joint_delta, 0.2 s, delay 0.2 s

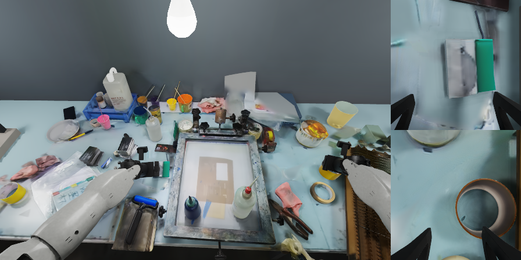R joints -13 -42 17 66 -60 -38 -18, 638 -560 106, 54 -19 -82, -33 -94 0, 53. L joints 21 41 -44 -76 75 36 -19, 633 289 77, 49 -15 -86, -2 -99 16, 84. Torso joints -135. Base. Camera 156 59 898, 67 1 -74, 0 -100 -2

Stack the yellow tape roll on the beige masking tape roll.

R500500500500500500500501 L502510484493526491491506 B500500500
